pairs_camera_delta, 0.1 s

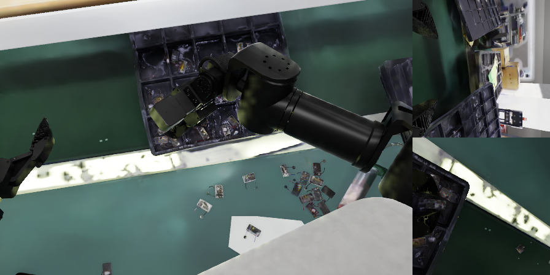R -95 -23 859, -49 35 80, -59 -81 -1, 19. L -347 -46 699, 9 -81 58, 100 10 -2, 92. Camera 861, 0 -34 -94

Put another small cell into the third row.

R: position x=-1 y=+1 z=+3 rotation rx=+0.1 ry=-0.1 rz=-0.2 grip=-1 | L: position x=+0 y=+0 z=+0
